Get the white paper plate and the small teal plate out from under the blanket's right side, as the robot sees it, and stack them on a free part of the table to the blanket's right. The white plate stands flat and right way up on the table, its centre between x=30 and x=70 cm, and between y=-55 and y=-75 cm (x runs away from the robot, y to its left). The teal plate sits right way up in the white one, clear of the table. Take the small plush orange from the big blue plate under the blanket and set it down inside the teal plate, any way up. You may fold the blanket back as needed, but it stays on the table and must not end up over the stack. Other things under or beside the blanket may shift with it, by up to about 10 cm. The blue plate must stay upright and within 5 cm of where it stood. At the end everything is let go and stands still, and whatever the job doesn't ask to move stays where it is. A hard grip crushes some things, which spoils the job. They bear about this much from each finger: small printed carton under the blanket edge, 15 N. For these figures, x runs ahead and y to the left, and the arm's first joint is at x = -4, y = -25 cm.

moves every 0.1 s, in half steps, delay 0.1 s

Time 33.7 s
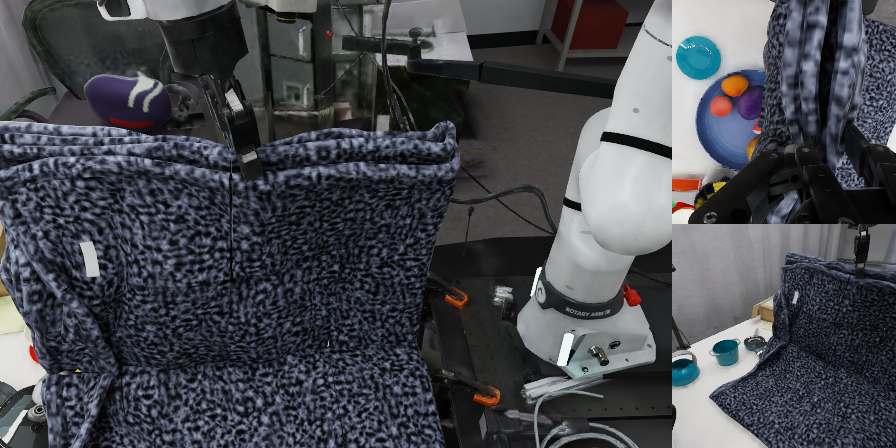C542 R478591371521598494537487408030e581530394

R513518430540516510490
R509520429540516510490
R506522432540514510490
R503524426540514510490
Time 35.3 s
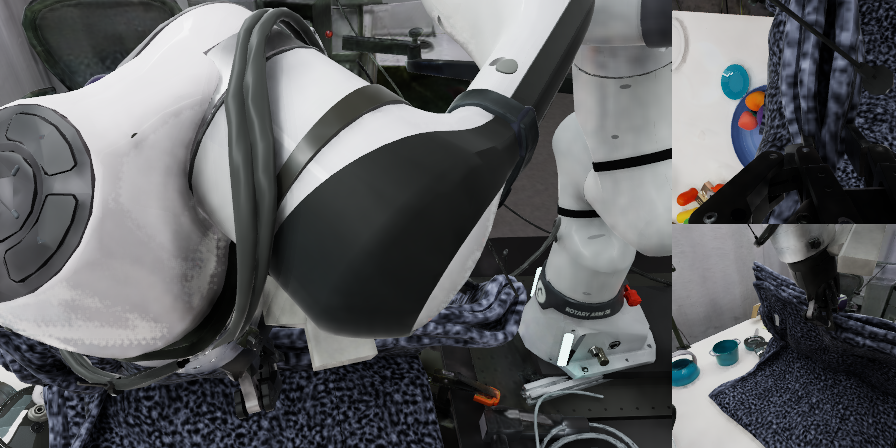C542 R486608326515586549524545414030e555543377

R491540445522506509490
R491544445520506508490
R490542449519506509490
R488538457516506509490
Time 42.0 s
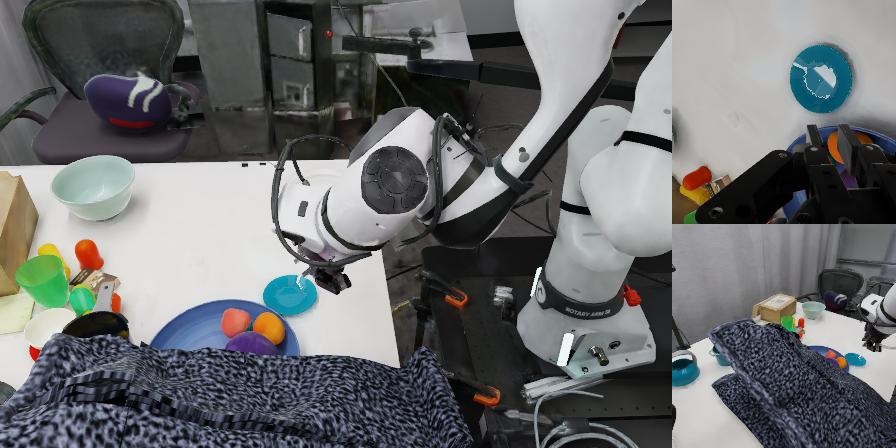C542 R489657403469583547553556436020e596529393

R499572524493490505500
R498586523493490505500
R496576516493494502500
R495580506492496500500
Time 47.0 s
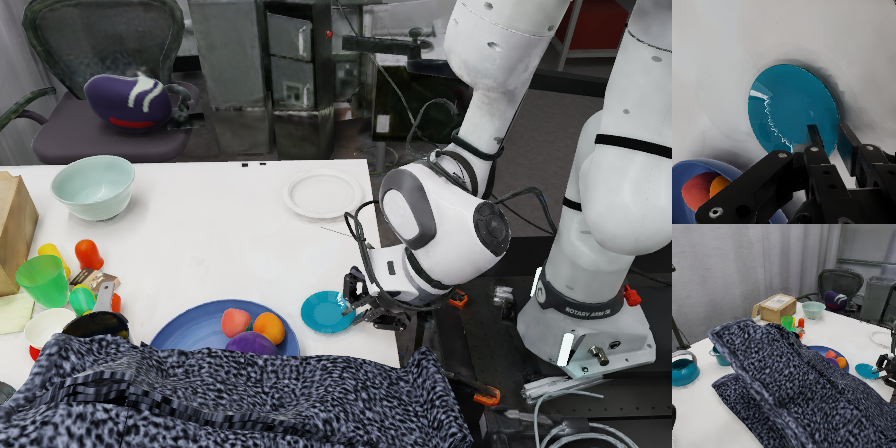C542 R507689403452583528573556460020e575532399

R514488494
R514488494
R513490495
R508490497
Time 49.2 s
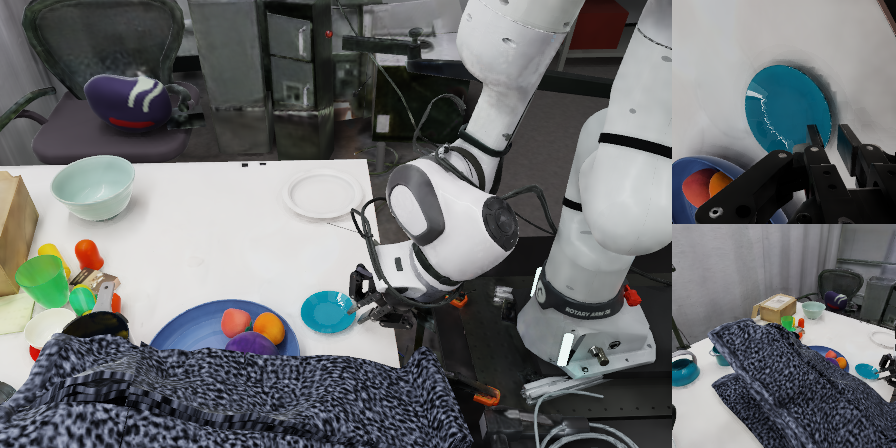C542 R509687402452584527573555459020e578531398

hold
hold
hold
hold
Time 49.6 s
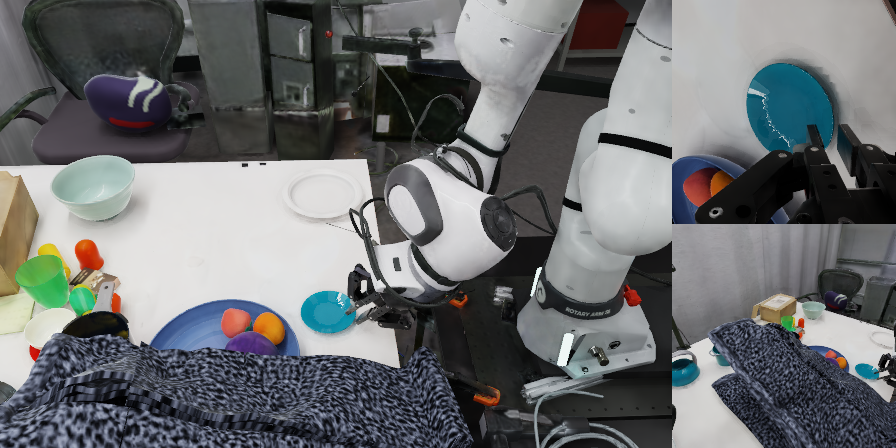C542 R509687402452584527573555459020e577531398

hold
R497512503
R494526503
R493526502
R493524502
R493522502
R493518502
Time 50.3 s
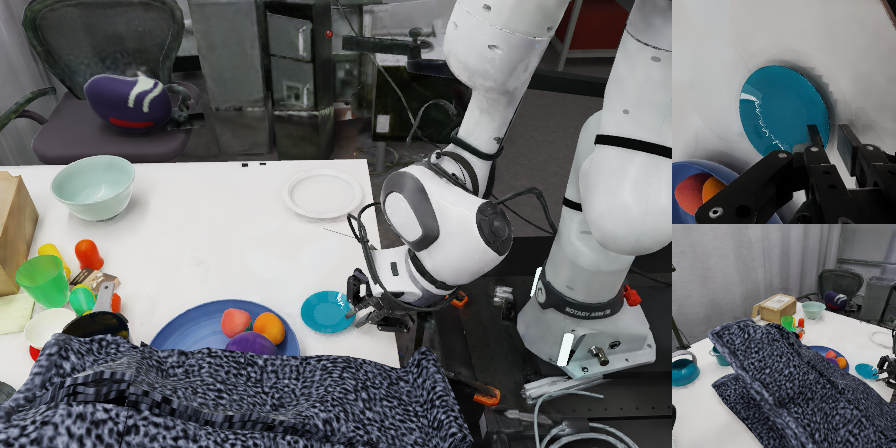C542 R508691403453584527573554459020e573532399

R493516502
R490512505
R487510505
R482506508
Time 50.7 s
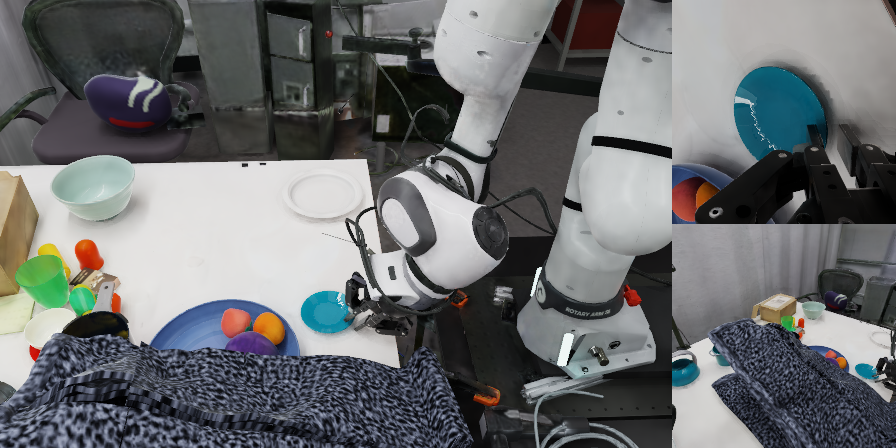C542 R508692403453584527573554459020e570533400

R481504509
R485502510
R485502510
R483502512
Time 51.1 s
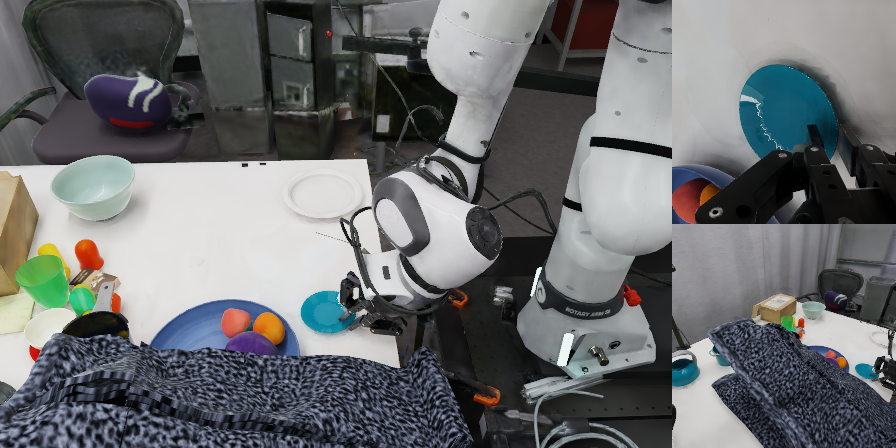C542 R505693404453584527573554459020e568534401

R486502512
R490502510
R496502507
R499502507
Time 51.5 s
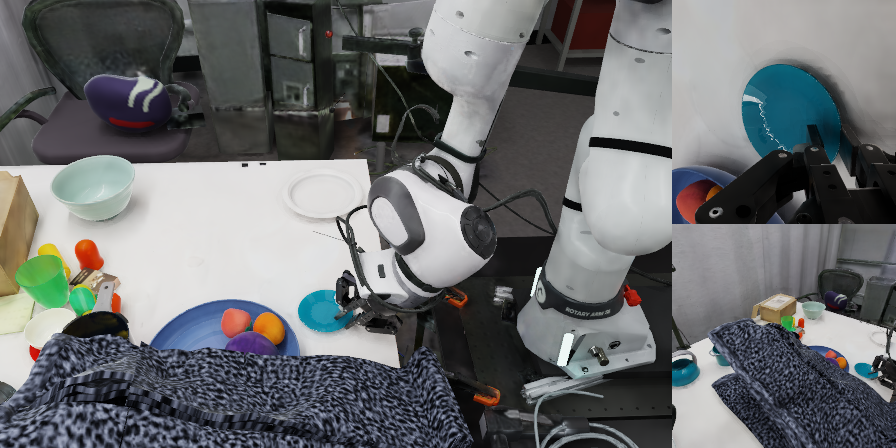C542 R504693404452584527573555458020e568534401

R500502506
R500502506
R500502506
R500502506
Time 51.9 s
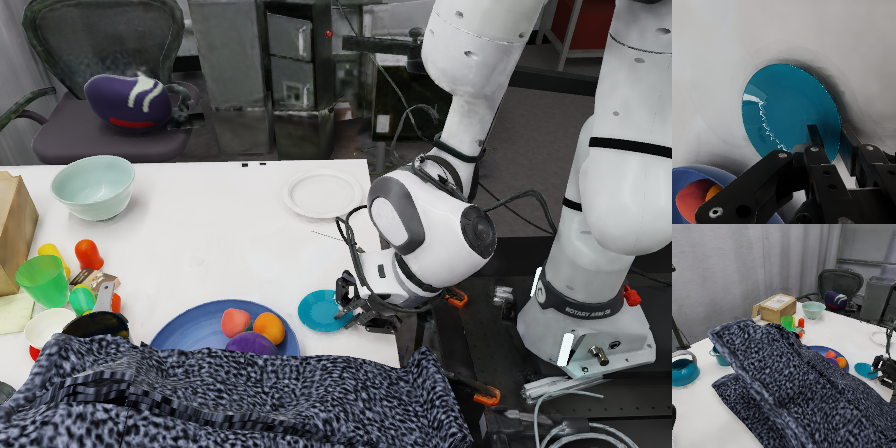C542 R504693404452584527573555459020e568534401

R500502506
R500502506
hold
hold
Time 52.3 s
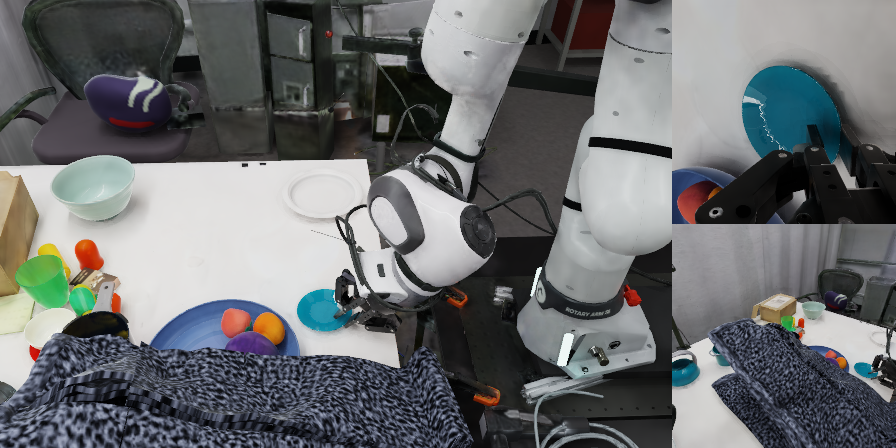C542 R504693405452583527573555459020e568534401

hold
hold
R501502499499500499480
R501502499499500499480
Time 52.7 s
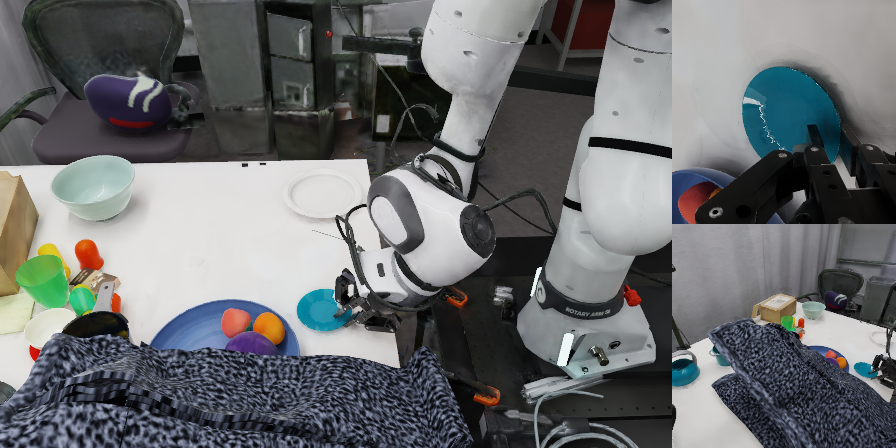C542 R504693405452583527573555459016e567534401

R500500497500500500484
R498498496500500500493
R498480496500500500493
R498464496501500501493
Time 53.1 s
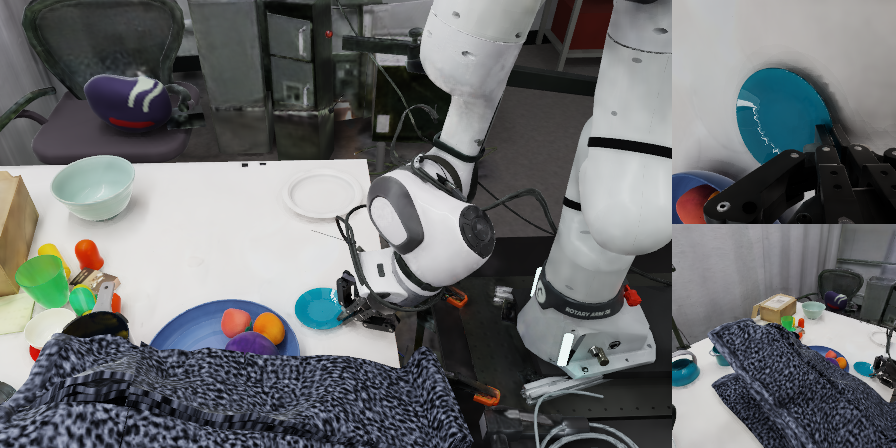C542 R504693406452584527573555459007e568534401

R498440496502500504493
R500416494
R504410496503498506494
R510410498503498506495
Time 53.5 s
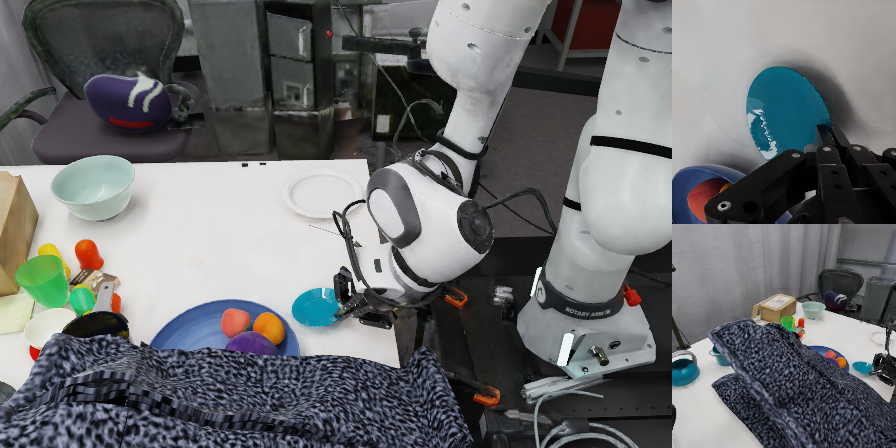C542 R502689405452583528572555458006e571533400

R516430501
R517450502
R517466502
R516476501
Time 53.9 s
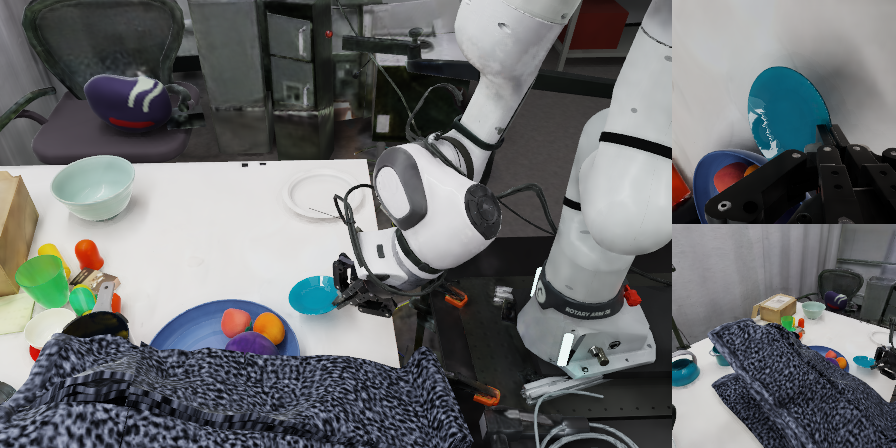C542 R502682405450582528571558460005e580530398

R514480499
R514482499
R511482500
R507484501
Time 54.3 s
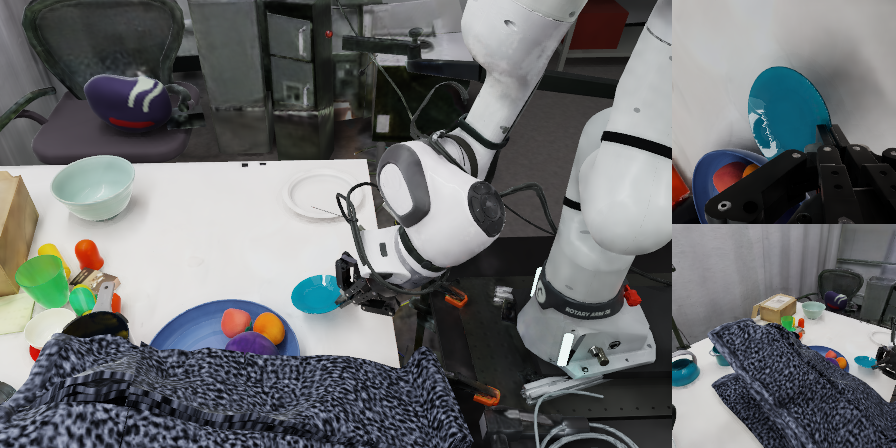C542 R503681405451582528572557460005e583530397

R503488503
R500494500
hold
hold
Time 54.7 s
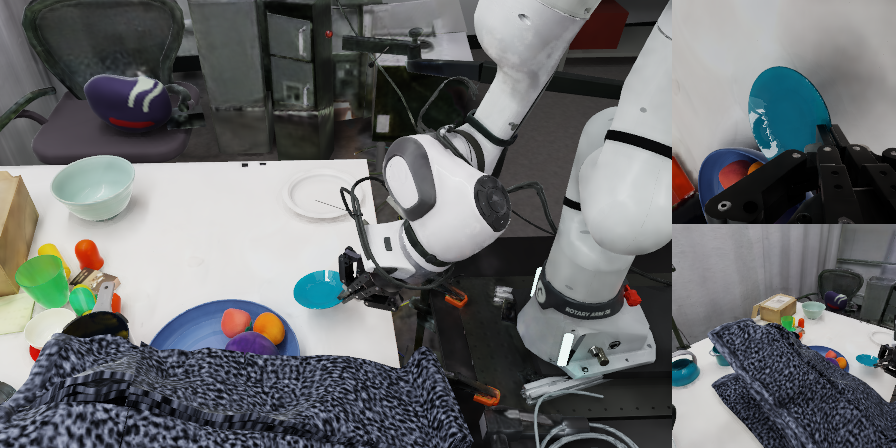C542 R504679405450582529571558460005e586529397

R499504499
R499504499
R499504499
R497504497
R497504497
R497504497
R497504497
R497504497
R497504497
R497504497
R496502499
R496502499
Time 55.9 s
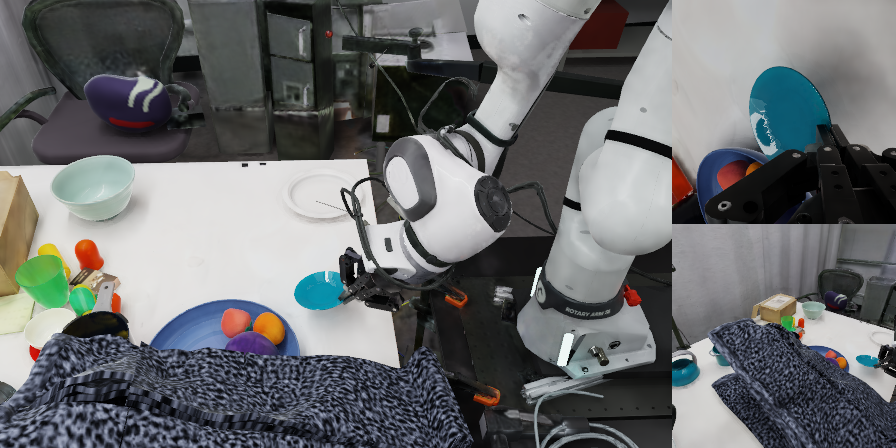C542 R504679405450582528571557460005e585529397

R494500500
hold
hold
hold
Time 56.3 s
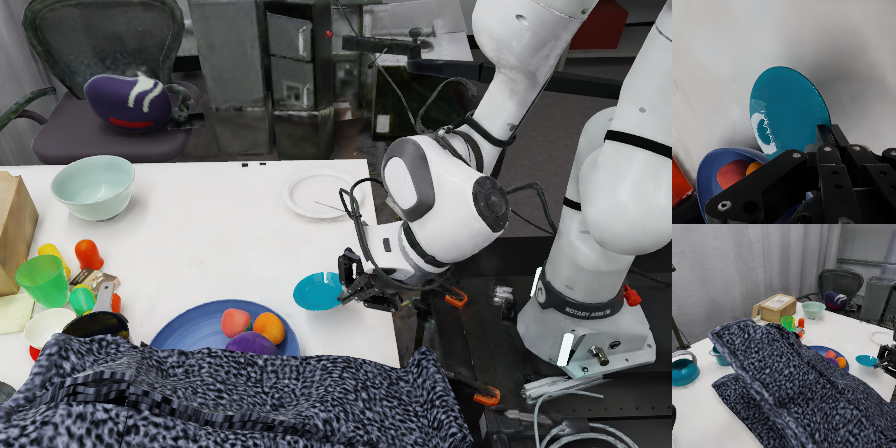C542 R504679405450582528571557460005e585530397

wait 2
R498498526501508501495
R496498548503516503495
R493498575503524503495
R492498594504530501495
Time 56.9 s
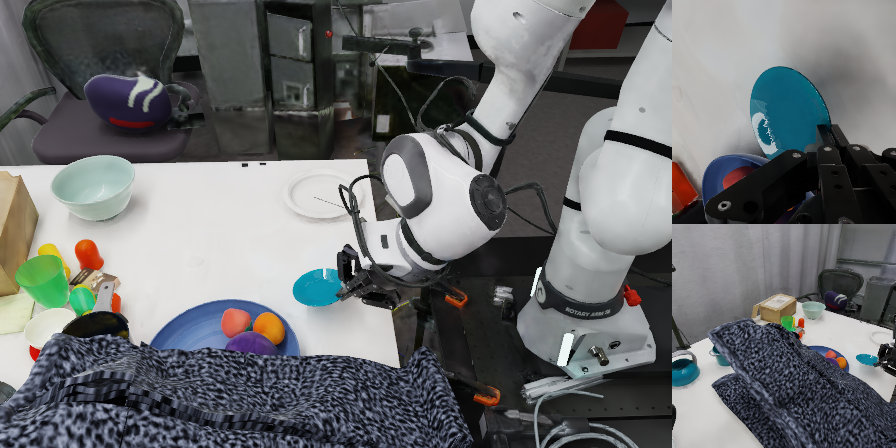C542 R503679409451581531569558456005e585530398

R491498604504532501495
R493500608504534501495
R493500608504534501495
R493502608506534500495
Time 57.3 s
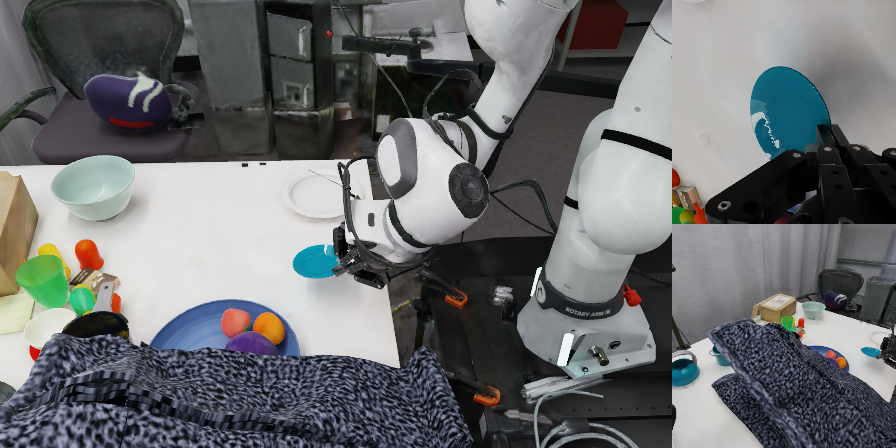C542 R501678424456580540559560446005e583530401

R496502578506524500495
R494502577506524500495
R495502582504526501495
R492500597504530501495
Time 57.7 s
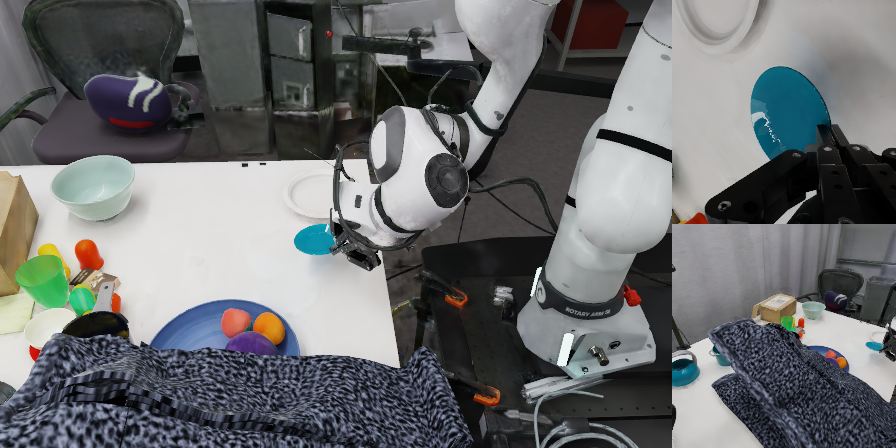C542 R500678436461579547551561440005e580531403

R496502578503522500495
R496502581503524500495
R496502584503526500495
R494502595504530501495
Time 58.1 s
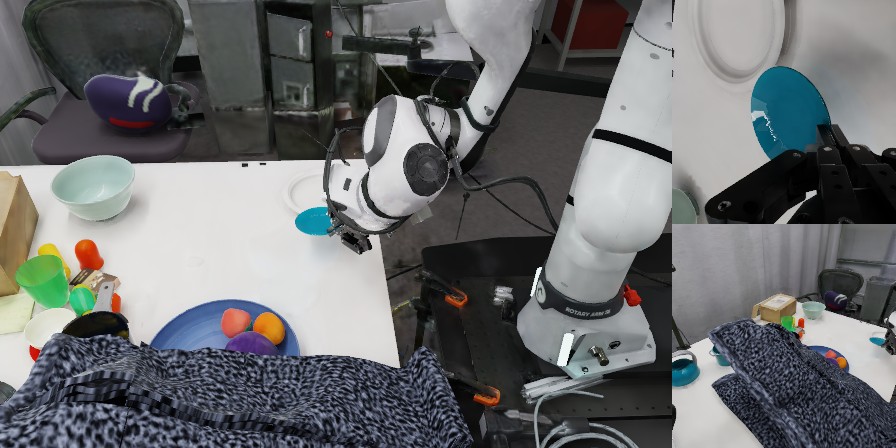C542 R499677448467578553542562434005e577531407

R496502575504524498495
R496504578504524498495
R495502582503526500495
R494500595504530501495
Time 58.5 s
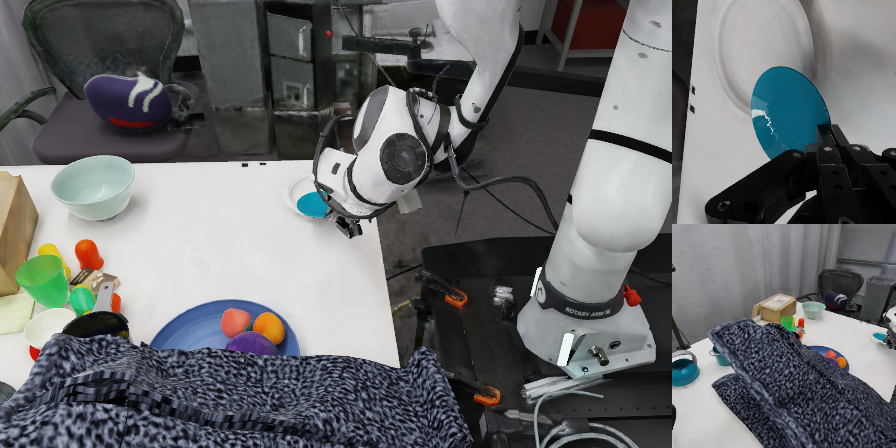C542 R498677458473577557534563430005e575532409

R496502575503522500495
R494508577503524500495
R495512582503526500495
R493514589504528498495
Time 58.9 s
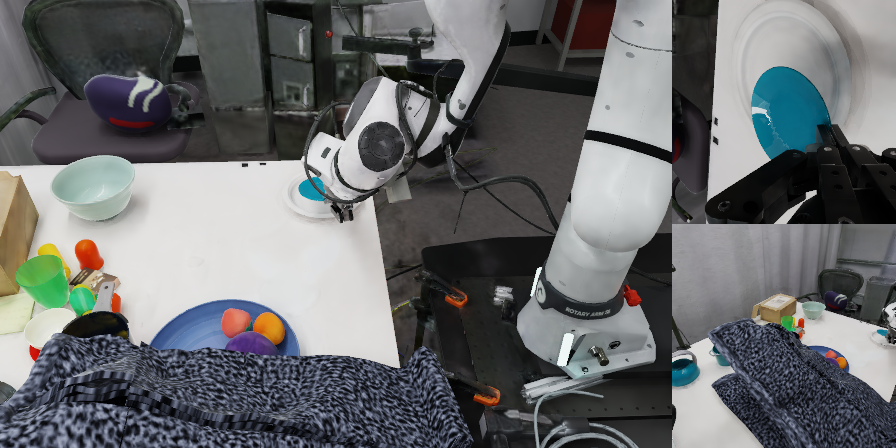C542 R497677471480576562522565427005e570534413

R495512567503520500495
R496528548503514500495
R497540533501510499495
R500544527503510500495
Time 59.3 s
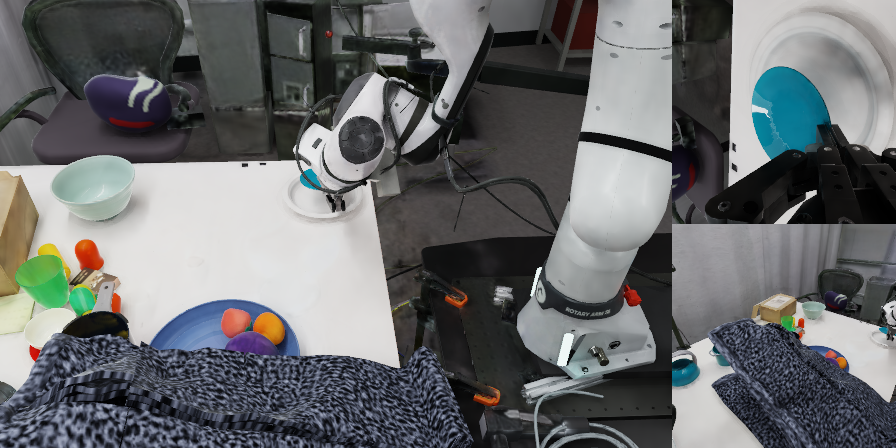C542 R496680479486576564517565426005e566537417

R498540523501510501495
R498534517503506503495
R496528513
R497524509
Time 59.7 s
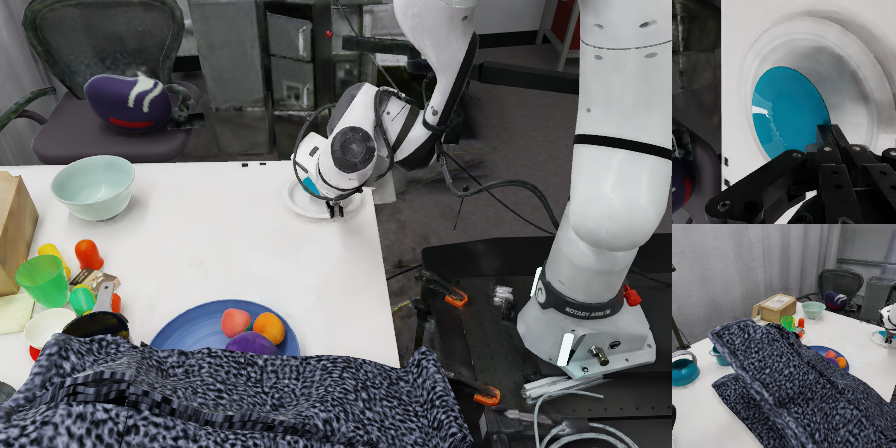C542 R496685481489576564516565426005e561540420

R499522507
R497514506
R497514506
R495514506
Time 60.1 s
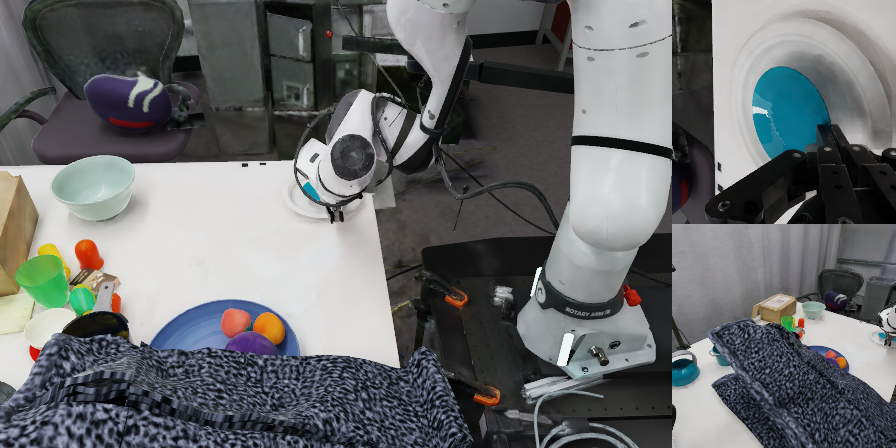C542 R497688481489576564516565426005e558542421

R496514504
R496510504
R496504504
R496500504
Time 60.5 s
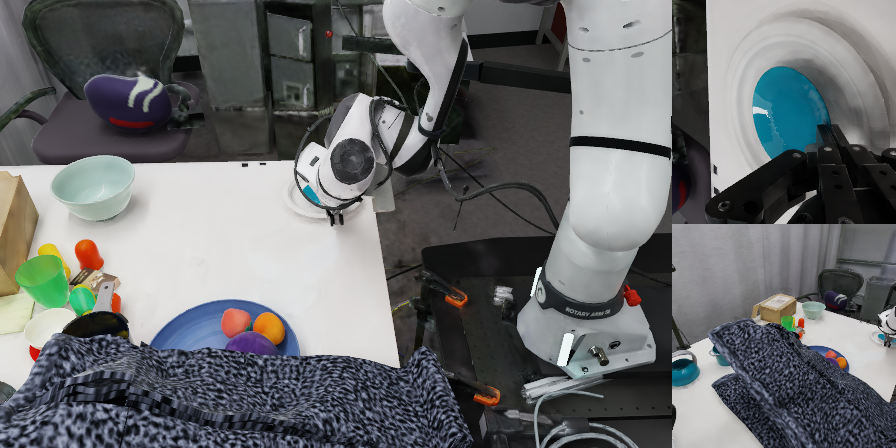C542 R497690482489576564516565426005e557543422

R496498504
hold
hold
hold
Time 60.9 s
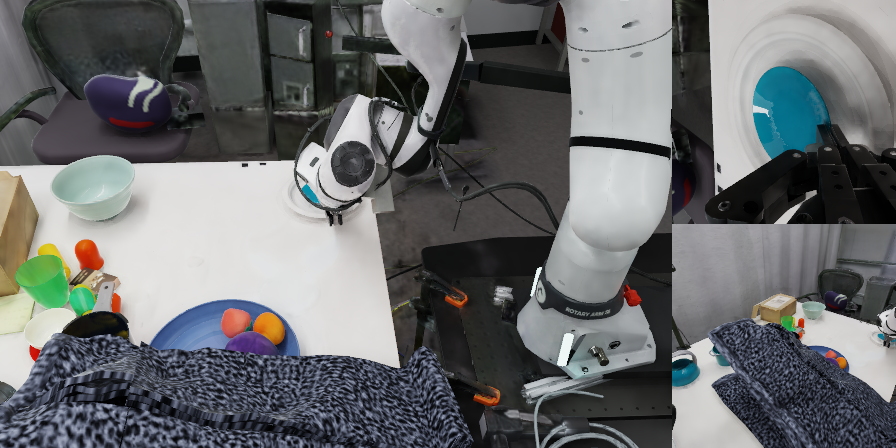C542 R496690482488575565514566427005e557543422

hold
hold
hold
hold
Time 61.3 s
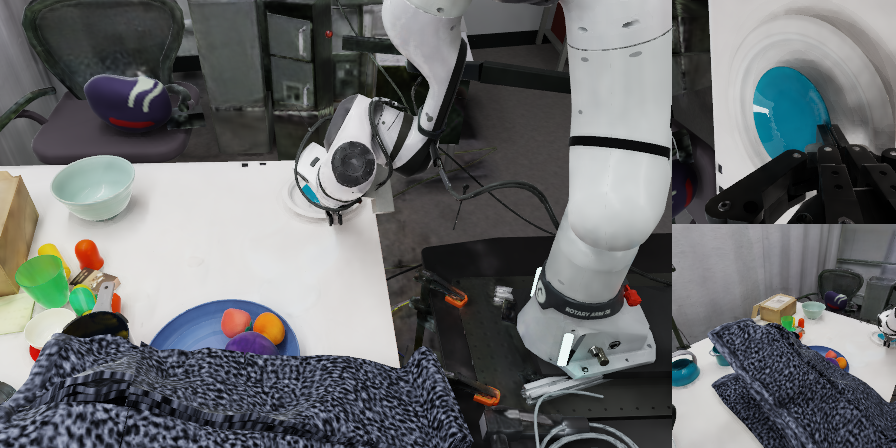C542 R496690482488575565514566426005e557543422

hold
R500498497499500499514
R500498500499500499512
R500496500499500499511
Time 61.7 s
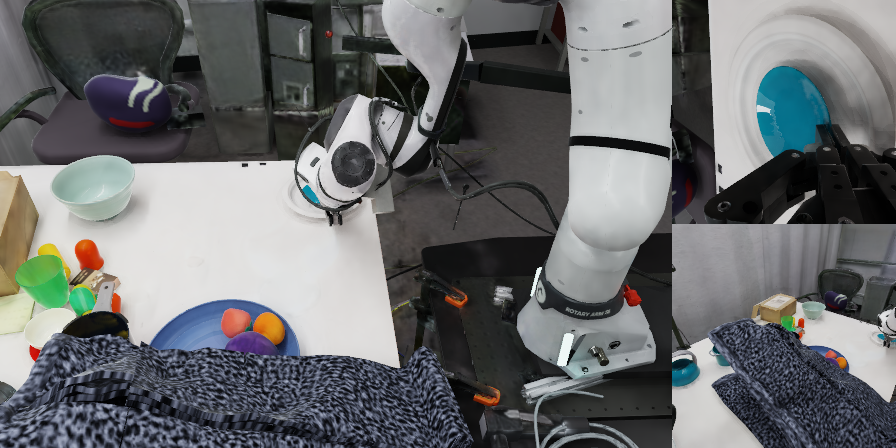C542 R496690482488575565514566426016e557543422

R500494500
R504472490
R505452480
R511422447493494496500
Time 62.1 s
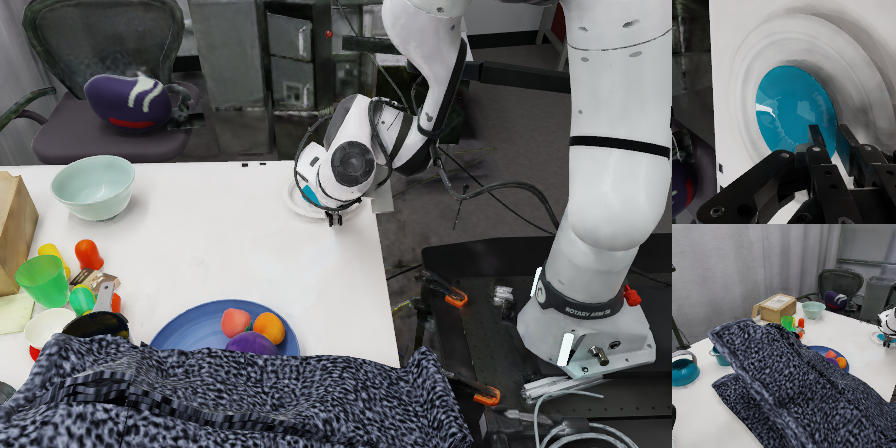C542 R496689482488575565514566426017e558542421

R520400417487488493500
R526402396483480492500
R527414389480478492500
R527430386478476491500
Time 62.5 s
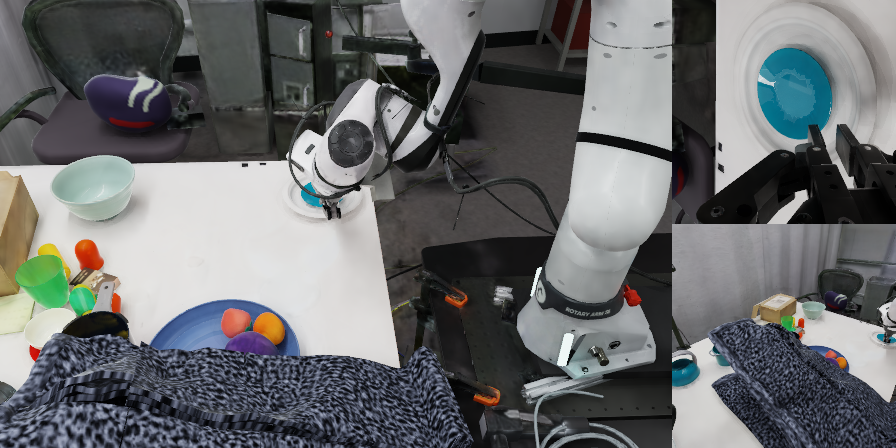C542 R495678472486579559520561423017e567536415

R525452414483482492500
R511466415484484494512
R499478409486484495512
R486482397483482495508
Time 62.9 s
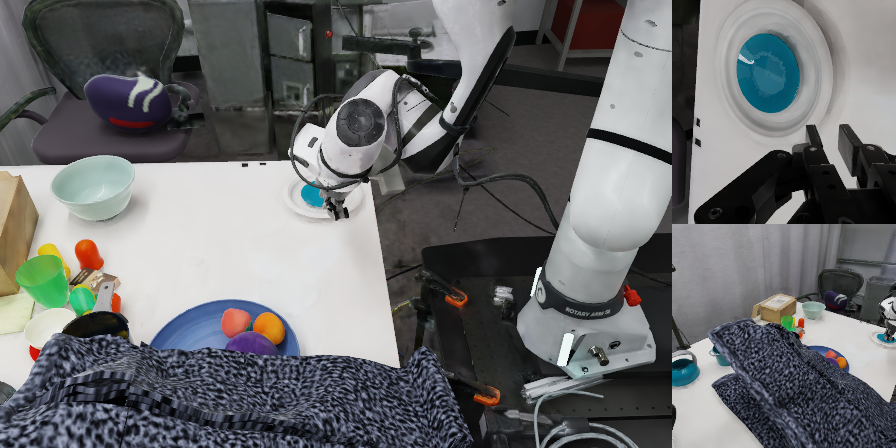C542 R495673460485584552529554421030e575532409

R490484417487486496500
R487486417487486496510
R484488414487486496510
R479488405486484495509
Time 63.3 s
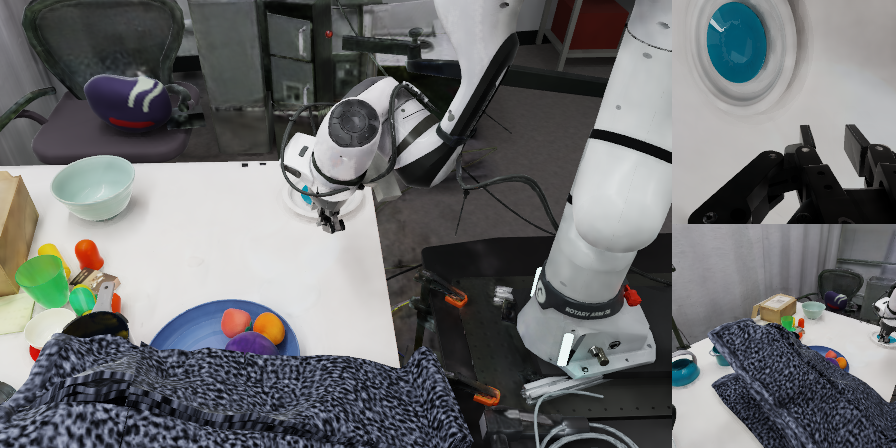C542 R492673449485587546535548420039e576532407

R484488423489488498500
R484488423489486498510
R483488421489486498510
R477488410487486496507
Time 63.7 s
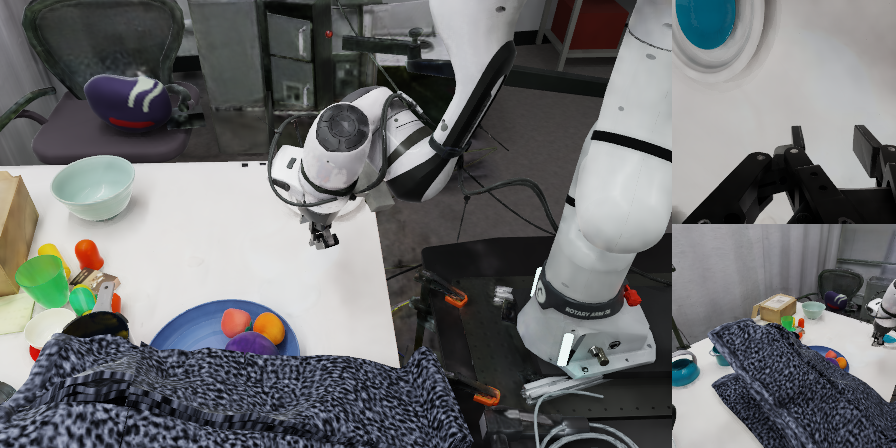C542 R488674437485590541541543420050e576532405

R480486427489488498500
R476486426489488498510
R472486425489486498510
R467486415487484496507
